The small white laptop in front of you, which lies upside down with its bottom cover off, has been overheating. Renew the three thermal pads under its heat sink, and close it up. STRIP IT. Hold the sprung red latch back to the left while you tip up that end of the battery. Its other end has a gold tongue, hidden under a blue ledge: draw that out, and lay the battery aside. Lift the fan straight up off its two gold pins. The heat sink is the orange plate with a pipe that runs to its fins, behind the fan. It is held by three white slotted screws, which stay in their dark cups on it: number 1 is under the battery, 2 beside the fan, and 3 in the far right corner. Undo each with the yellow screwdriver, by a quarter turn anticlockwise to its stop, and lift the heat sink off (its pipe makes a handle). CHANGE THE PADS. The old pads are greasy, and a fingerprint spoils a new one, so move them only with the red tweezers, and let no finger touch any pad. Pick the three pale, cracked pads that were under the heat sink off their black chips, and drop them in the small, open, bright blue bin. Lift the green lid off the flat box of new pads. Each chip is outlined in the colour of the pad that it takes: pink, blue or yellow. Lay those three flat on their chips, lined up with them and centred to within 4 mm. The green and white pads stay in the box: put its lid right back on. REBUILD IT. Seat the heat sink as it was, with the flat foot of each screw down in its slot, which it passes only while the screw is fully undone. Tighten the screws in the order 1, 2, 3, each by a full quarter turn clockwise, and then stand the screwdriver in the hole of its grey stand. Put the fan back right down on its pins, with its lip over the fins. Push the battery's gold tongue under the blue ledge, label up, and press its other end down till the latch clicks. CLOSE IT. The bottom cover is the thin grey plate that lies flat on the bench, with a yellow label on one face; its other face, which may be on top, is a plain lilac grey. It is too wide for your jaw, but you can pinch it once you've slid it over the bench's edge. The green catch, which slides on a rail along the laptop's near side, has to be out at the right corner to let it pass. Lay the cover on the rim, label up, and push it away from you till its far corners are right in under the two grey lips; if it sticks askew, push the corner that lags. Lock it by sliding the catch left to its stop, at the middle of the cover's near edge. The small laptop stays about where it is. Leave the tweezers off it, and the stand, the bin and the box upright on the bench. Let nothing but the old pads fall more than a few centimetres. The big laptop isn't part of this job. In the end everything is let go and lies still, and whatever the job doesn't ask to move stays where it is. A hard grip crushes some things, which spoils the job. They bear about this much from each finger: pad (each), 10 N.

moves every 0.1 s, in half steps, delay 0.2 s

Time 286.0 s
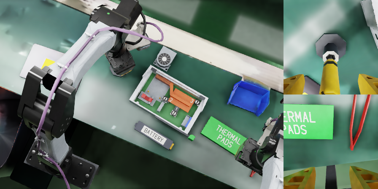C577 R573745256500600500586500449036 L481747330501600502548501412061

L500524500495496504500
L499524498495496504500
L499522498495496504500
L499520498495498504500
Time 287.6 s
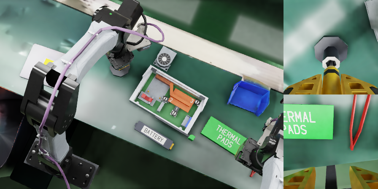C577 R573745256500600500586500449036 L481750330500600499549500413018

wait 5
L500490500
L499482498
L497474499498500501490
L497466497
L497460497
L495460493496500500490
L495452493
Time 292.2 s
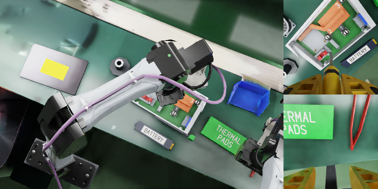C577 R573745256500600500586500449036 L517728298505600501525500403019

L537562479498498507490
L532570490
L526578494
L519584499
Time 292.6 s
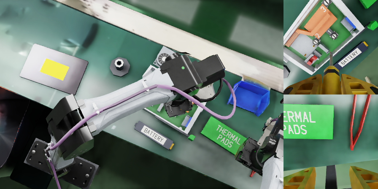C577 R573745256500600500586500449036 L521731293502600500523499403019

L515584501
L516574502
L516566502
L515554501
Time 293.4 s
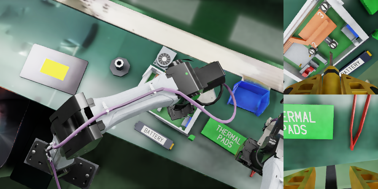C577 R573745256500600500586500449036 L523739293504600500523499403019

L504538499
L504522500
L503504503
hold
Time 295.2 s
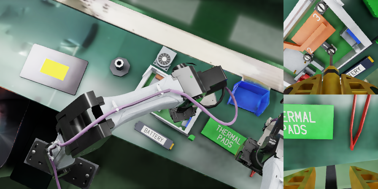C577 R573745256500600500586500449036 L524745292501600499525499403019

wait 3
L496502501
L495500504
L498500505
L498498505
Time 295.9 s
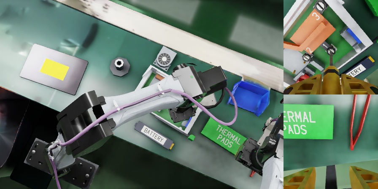C577 R573745256500600500586500449036 L523746292500600498525498403019

L500498504
L500498504
L500498504
L500498504
L500498504
hold
L501500502498500501490
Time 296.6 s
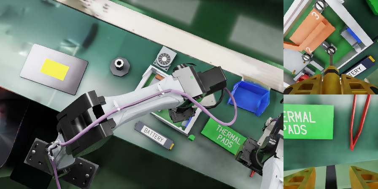C577 R573745256500600500586500449036 L523746292500600498524498403019

L500504500
L500506500497500503490
L498506501
L499506503
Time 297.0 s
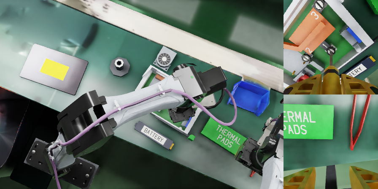C577 R573745256500600500586500449036 L523747292499600498523498403019

L499504503499500503490
hold
hold
hold
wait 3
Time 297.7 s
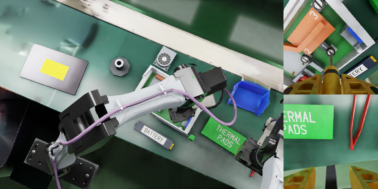C577 R573745256500600500586500449036 L523748292498600497523498403019

hold
hold
hold
L500504500502486499490
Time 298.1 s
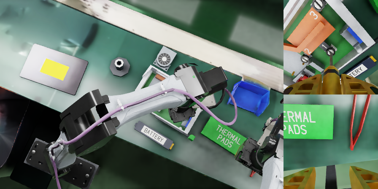C577 R573745256500600500586500449036 L523748292498600497523498403019

L502504499505472496490
L502504499506444498490
L500504500506420498490
L499504498504396499490
L499506498504378499490
L497504499504366499490
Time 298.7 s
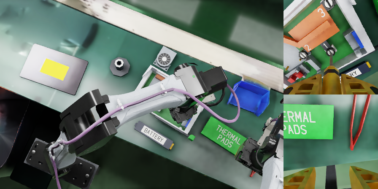C577 R573745256500600500586500449036 L523748292498600497550498413019

L497504499504360499490
L497504497504358499490
L497504497504356499490
L497504497504362499490
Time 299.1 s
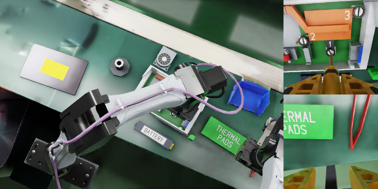C577 R573745256500600500586500449036 L523748292498600497591500458019

L497504497503368497490
L499504496503386497490
L499504496503400497490
L499504496503426497490
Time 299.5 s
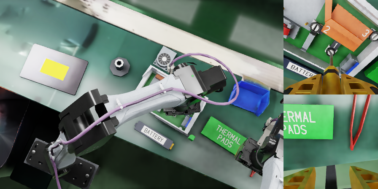C577 R573745256500600500586500449036 L523748292499600498598501518019

L499504496503448497490
L499504496501468497490
L499504496501478497490
L500504496501484497490
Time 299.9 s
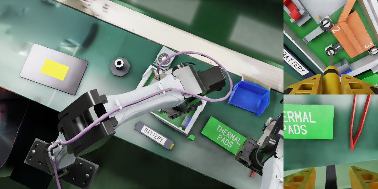C577 R573745256500600500586500449036 L523748292499600498590502543019

L500504496503486497490
L500504496503488497490
L501504497503488497490
L500504496503488497490
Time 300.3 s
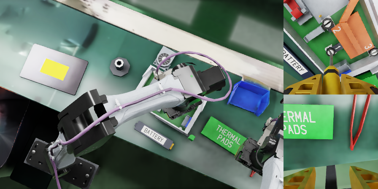C577 R573745256500600500586500449036 L523748292499600498590502545019

L500504496503488497490
L500504496503488497490
L500504496503488497490
L500504496503488497490
L500504496503488497490
L500504496503488497490
L500502496503506497490
L500502496501524497490
L500494496502524495490
L503488497503518492490
L503480497505510490490
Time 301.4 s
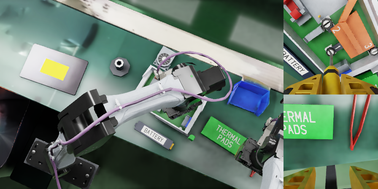C577 R573745256500600500586500449036 L523748292499600498592502539018

L504474499506506489490
L504462499505504492490
L504450499502502495490
L503444501503516497490
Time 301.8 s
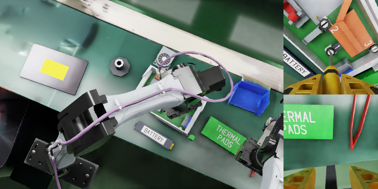C577 R573745256500600500586500449036 L523748292499600498593501536019

L500444504503532497490
L488462509502560499490
L478476511503582501490
L477480518504606500490
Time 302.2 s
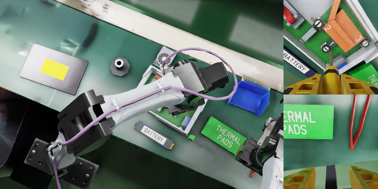C577 R573745256500600500586500449036 L524743294501600499597499525018

L478480521504622499490
L478482521506630498490
L477484519506630498490
L480484516506624498490
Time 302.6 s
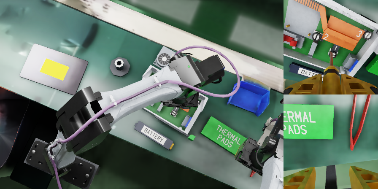C577 R573745256500600500586500449036 L522743298500600498597499474018

L482484515507616497490
L484482515507604495490
L486482514507596495490
L491480514508584493490
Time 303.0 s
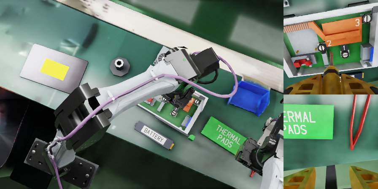C577 R573745256500600500586500449036 L519744301499600497568499427018

L494478513508574493490
L495482510508560493490
L499484509510550492490
L500490506510534492490
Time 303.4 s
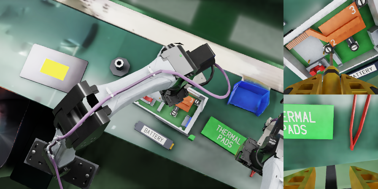C577 R573745256500600500586500449036 L517745303499600497538498407019

L501492504509522490490
L504486505509512490490
L507478506509506490490
L507476506509504490490
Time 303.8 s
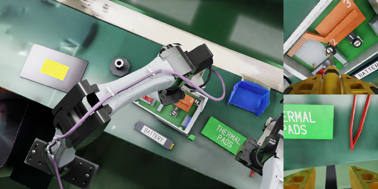C577 R573745256500600500586500449036 L516747303498600497525497403019

L507476506509502490490
L507476506509502490490
L507476506509502490490
L506476504509502490490
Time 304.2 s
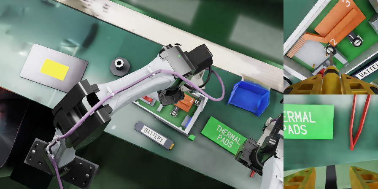C577 R573745256500600500586500449036 L516747303498600497524497403019

L506476504508500493490
L503482501504500494490
L502492499
hold
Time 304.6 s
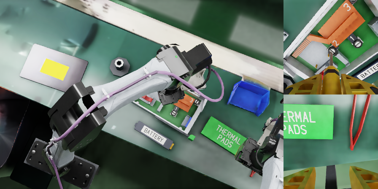C577 R573745256500600500586500449036 L517744304502600501524500403019

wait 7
L499506498
L499508496499500503490
L499510496500498504490
L499512498
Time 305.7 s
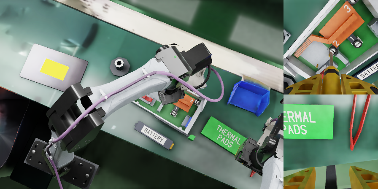C577 R573745256500600500586500449036 L517744304502600501524500403019

L497514499498498505490
L497516499498498507490
L497516499498498507490
L497516499498498507490
L498516501498498507490
L497516499498498505490
L497516499498498505490
L497516499498498505490
L497514499500498504490
L497510499
L499504498
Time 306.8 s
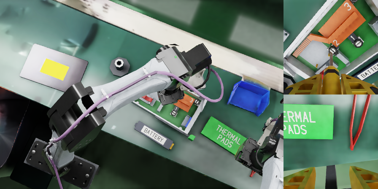C577 R573745256500600500586500449036 L517745304501600500524500403019

hold
hold
hold
hold
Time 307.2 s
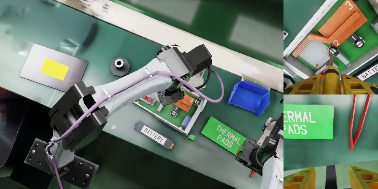C577 R573745256500600500586500449036 L516746304500600501524501403019

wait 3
L504500500
L506500498
L504500499
hold
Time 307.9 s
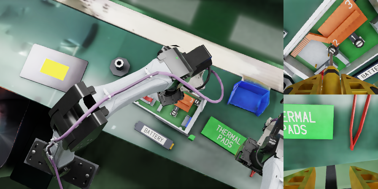C577 R573745256500600500586500449036 L516746304500600501524501403019

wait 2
L501502502498498501490
L501506502
L501508502499500503490
L501508502499500503490
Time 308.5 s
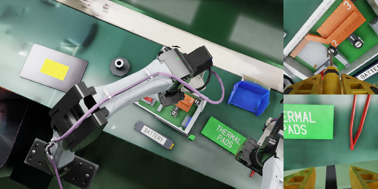C577 R573745256500600500586500449036 L517747303500600500524500403019

L501508502
L501506502499500503490
L501504502
hold
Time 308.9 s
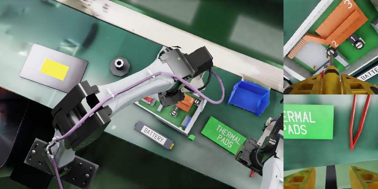C577 R573745256500600500586500449036 L517748303498600500525500403019

hold
hold
hold
hold
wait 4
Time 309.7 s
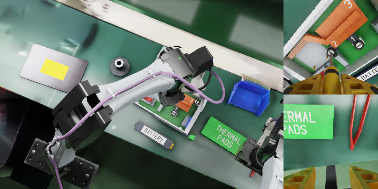C577 R573745256500600500586500449036 L517748303498600499525500403019

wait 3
L500504500499488498490
L500504500500476496490
L500504500501448497490
L497504499501424497490
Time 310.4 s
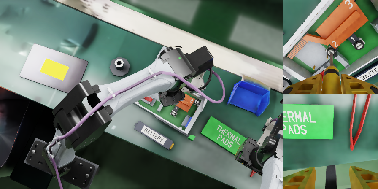C577 R573745256500600500586500449036 L517748303498600499528500404019

L497504499501398497490
L497504499499382498490
L497504499499370498490
L497504499499364496490
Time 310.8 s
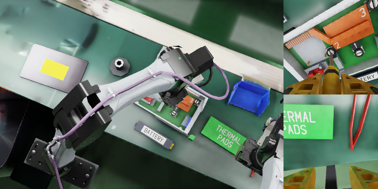C577 R573745256500600500586500449036 L517748303498600500564501423019

L499504496499362496490
L498504494499360496490
L498504494499366496490
L498504494499372496490
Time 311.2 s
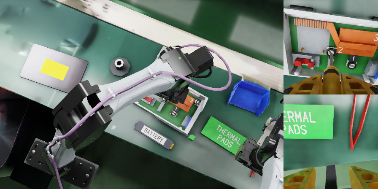C577 R573745256500600500586500449036 L517748303498600500597502476019

L498504494498390494490
L498504494498404494490
L498506494496430495490
L500504494496450495490
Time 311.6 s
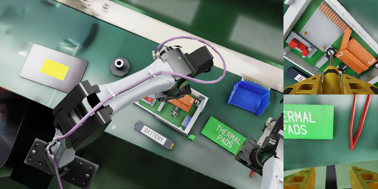C577 R573745256500600500586500449036 L517748303498600500595502530019

L500504494496470495490
L500504494496482495490
L500504494496486495490
L500504494496488495490
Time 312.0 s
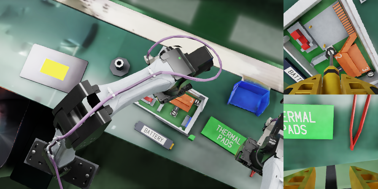C577 R573745256500600500586500449036 L517748303498600500589502545019

L498504494496490495490
L500504494496490495490
L500504494496490495490
L500504494496490495490
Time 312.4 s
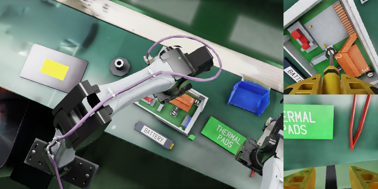C577 R573745256500600500586500449036 L517748303498600500589502546018

L500504494496490495490
L500504494496490495490
L500504494496490495490
L500504494496490495490
L500504494496490495490
L500502494496508495490
L500502494496526495490
L500494494497526493490
L500488496499520492490
L500480496500512489490
L500474496502508489490
L502462495498506490490
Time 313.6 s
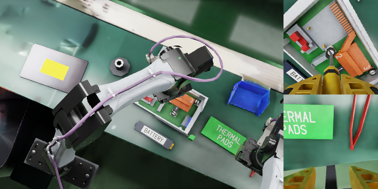C577 R573745256500600500586500449036 L517748303498600500592502538018

L503450497497506493490
L512444498498520494490
L518444495496534495490
L525460488496564500490
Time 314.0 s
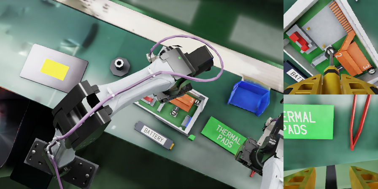C577 R573745256500600500586500449036 L518745304500600501593500536019

L524478480495586504490
L536482476495610504490
L542480475496626501490
L544476481498630501490
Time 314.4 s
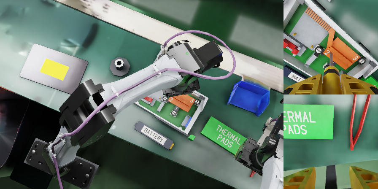C577 R573745256500600500586500449036 L524744305500600501600500505018

L542476482498630501490
L536476482498624501490
L532478483498618501490
L526478484498606501490
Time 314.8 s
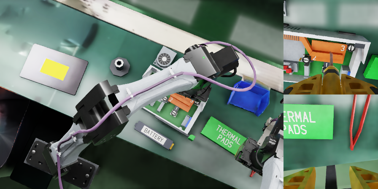C577 R573745256500600500586500449036 L534744304501600502586500448018

L524476484498598501490
L520476484498584501490
L518474485498576501490
L511478485498562501490
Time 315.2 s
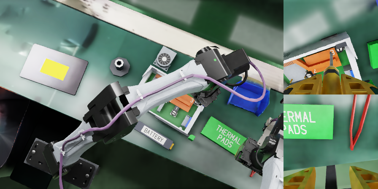C577 R573745256500600500586500449036 L539745303501600502558501418018

L508482486498552501490
L499488487498538501490
L498490488497526499490
L496486491497518499490
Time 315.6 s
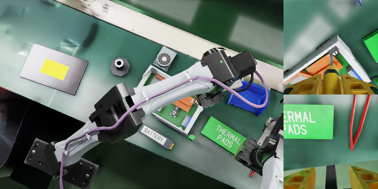C577 R573745256500600500586500449036 L542746303501600502532501405019

L496484491497512499490
L496484491497510499490
L496484491497508499490
L496484491497508499490
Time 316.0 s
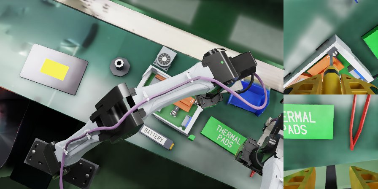C577 R573745256500600500586500449036 L542746303501600502528501404019

L496482491497506499490
L496482491497506499490
L497484493
L498484494
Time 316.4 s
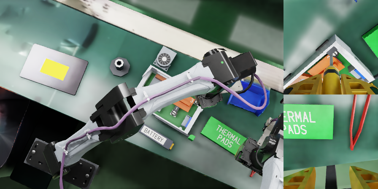C577 R573745256500600500586500449036 L542746302500600501526501403019

L499484498
L502484499
L504484499
L504486499
